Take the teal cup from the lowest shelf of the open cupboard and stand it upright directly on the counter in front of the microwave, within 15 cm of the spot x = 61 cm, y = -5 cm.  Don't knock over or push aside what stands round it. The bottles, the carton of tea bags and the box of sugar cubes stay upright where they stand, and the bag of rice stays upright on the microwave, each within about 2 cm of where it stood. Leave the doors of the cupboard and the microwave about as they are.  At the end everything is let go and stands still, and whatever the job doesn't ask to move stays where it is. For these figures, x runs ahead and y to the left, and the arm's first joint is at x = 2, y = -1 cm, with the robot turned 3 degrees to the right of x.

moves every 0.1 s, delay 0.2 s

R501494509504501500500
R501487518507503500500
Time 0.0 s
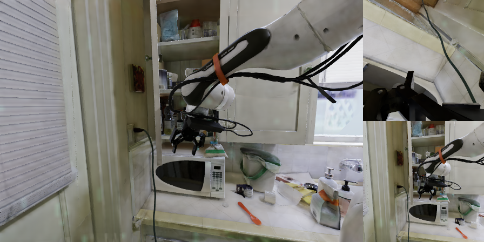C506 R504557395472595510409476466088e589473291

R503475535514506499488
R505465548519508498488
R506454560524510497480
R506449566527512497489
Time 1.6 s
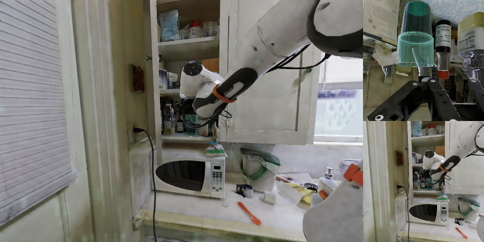C506 R510510458495546589400504492029e576473305

R499493509502502501500
R500495506
R501497505
R502498504
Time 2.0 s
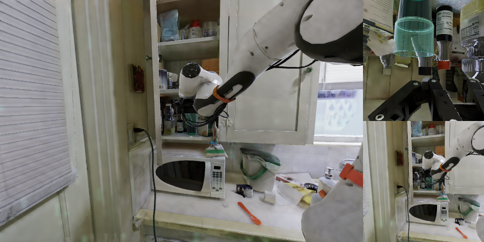C506 R509507462495542591400503493028e575474309

R503499504
R502499503
R501499502
hold
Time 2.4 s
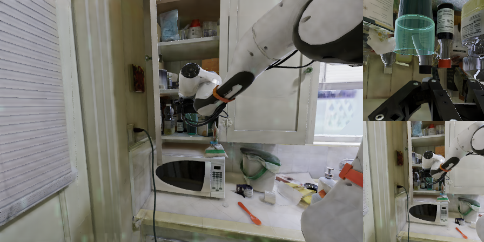C506 R509507463496541591400503494028e575474309

hold
hold
hold
R501503508500502500500
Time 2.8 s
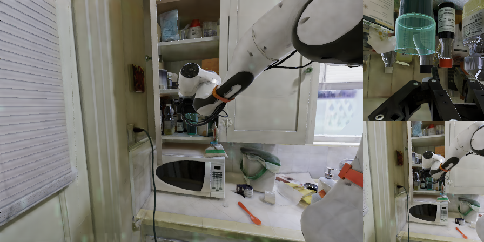C506 R509506464497541591400503495028e575474310

R502506518499504500500
R501511532498506500500
R500514544497507500500
R498515549496507501500
R496515550496507501500
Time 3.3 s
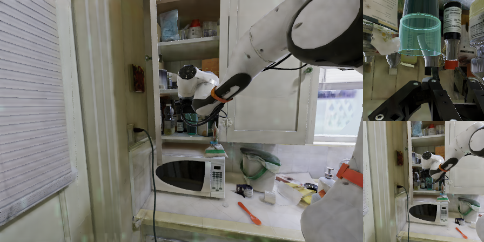C506 R511508468502542591400504500028e575475314

R494513542497505501500
R492510533498503501500
R492506521
R493502511
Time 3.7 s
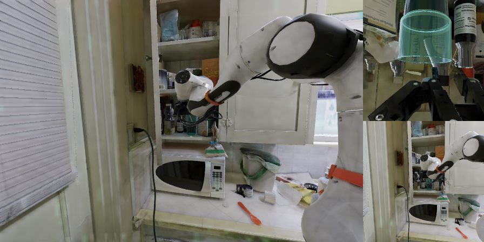C506 R512512481509545589400503508028e574479327

R494500504
R494500501
R494501499
R495502499
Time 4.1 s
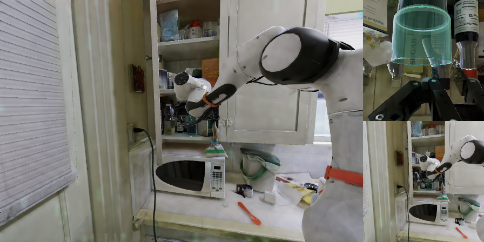C506 R512513485509545589400502509028e574481332

R496502499
R498502500
hold
R502500501
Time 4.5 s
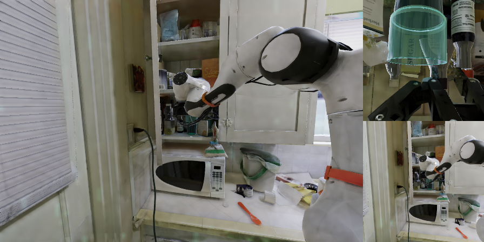C506 R510513484509545589400502509028e573481332

R502500501
hold
hold
hold
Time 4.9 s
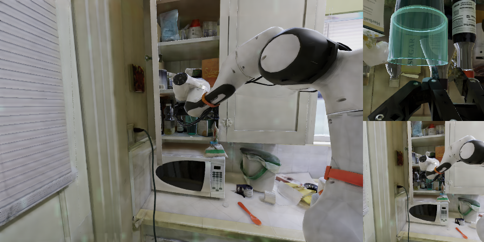C506 R511513485509545589400503509028e573482332

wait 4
R500504504
R500508508
R501511512
R500513515
R499511514
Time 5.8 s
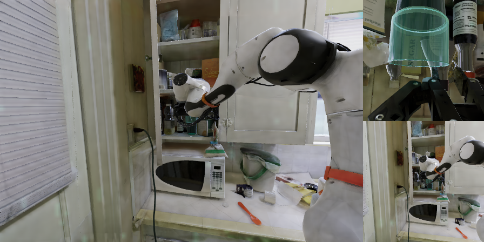C506 R511514485510546588400503509028e573482333

R498508512
R497503509
R497500506
R497498503
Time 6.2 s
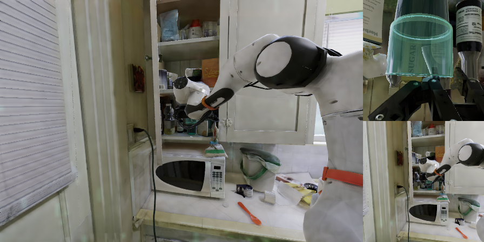C506 R512518489510547588401504509028e573484336

R497498502
R498498502
R498498502
R499499502
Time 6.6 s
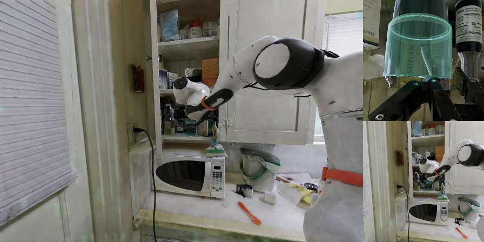C506 R511518489510547588400504509028e573484337

hold
hold
hold
hold
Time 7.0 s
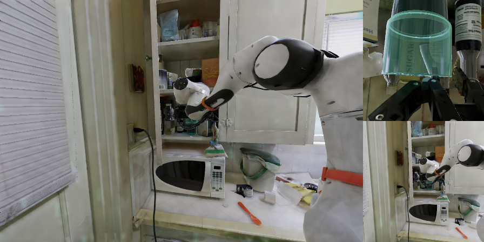C506 R511518490509546588400504508028e573484337

hold
hold
R500500499500500500472
R500500499500500500472
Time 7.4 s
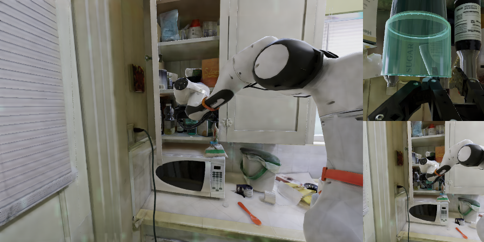C506 R511518490509546589400503508028e573484337

R500500499500500500474
R500500499500500500484
R500500499500500499493
R500500499500500499494
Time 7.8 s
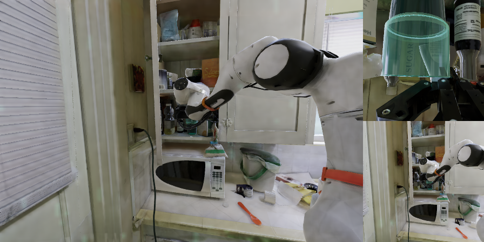C506 R511518490509546589400503508007e573484337

R500500499500500499494
R500500499500501500494
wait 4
R502498500
R502495500
R502492500
R501489500
R501491500
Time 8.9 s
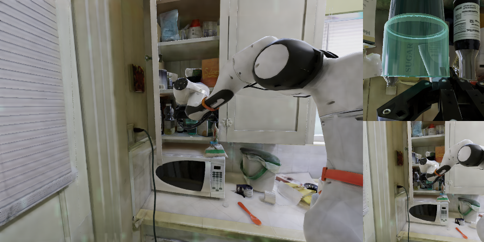C506 R511518490509545589400503508006e573484337

R501494499
R501496498
R501497498
R501498498
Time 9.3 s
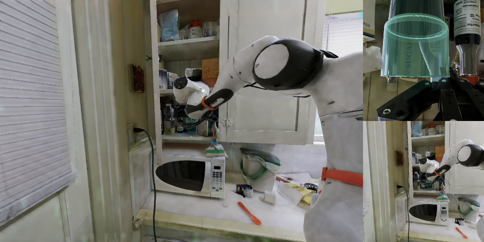C506 R511516490509544589400502509006e573484337

R501498498
R501498498
R500498498
R500498499
R500499499
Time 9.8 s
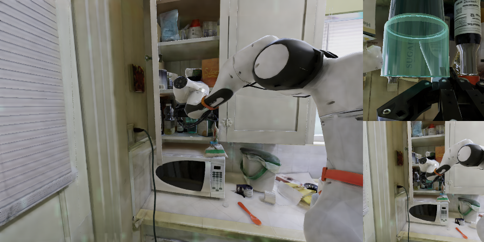C506 R511515490509545589400502510006e573484337

hold
hold
hold
hold
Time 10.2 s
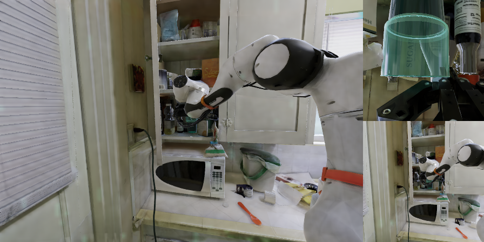C506 R511515490510545589400503509006e572484337

R490499496500498500494
R480498492
R473497482500496500494
R470495473500495500494
R485495457500494500494
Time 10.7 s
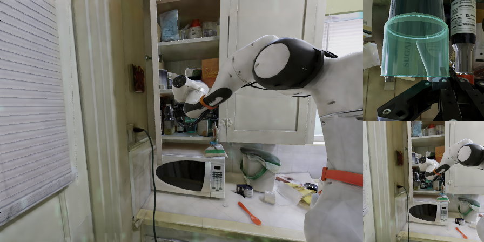C506 R508515489508545589400503508006e572484336

R501496444500494499494
R515497433500494499494
R525498427500494499494
R527501421500494500494
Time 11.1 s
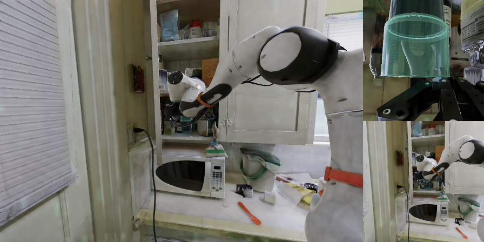C506 R501513479503546589400503502006e572481329

R527503418501495500494
R520506414501497501494
R513508412
R507517413502499503494
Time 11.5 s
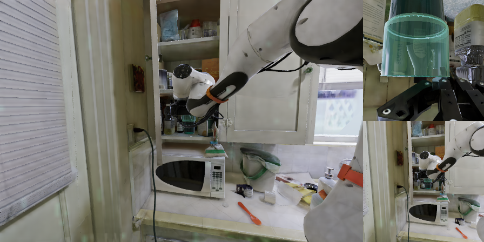C506 R504511459498546589400503496006e575474309

R503525415502500504494
R504547433502501504494
R505564449502502504494
R505577471502502503494
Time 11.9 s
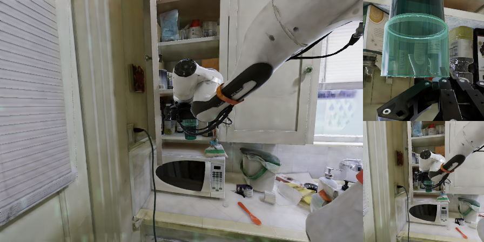C506 R505516436497545589400504495006e576473288

R506584487501503503494
R505585498501502503494
R501585502500502504494
R498585504500502505494
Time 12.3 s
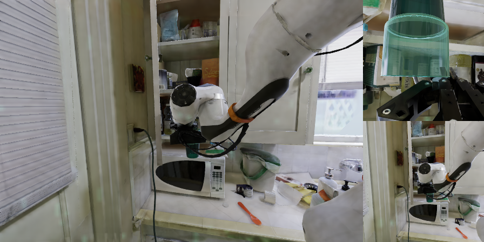C506 R507537425501544590400504499006e573475282

R496585505499502505494
R493586505499502505494
R492588505499501505494
R491586505499501505494
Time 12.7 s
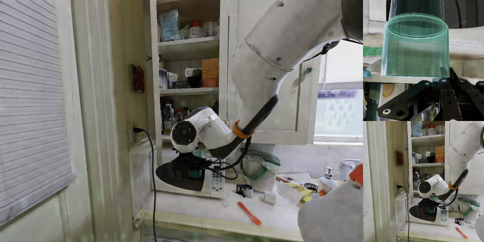C506 R509562426505542590400505503006e569474294

R491584505498501505494
R490575504497501506494
R488567503497500506494
R485551503498500506494
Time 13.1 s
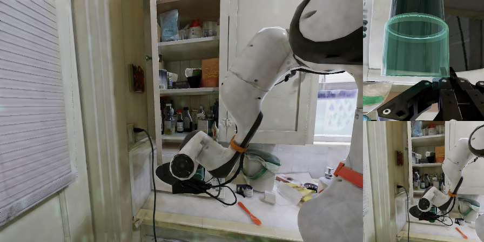C506 R511586426508542591400506506006e570476315

R485540503499499506494
R486527503499499506494
R488520503500499505494
R489511503500498505494
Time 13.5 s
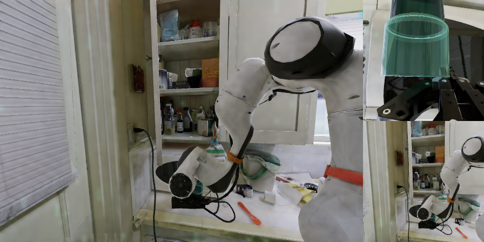C506 R511601427509543590400505508006e571482331

R489506502500498505494
R489503501500498505494
R490502501500498505494
R490502501500498505494
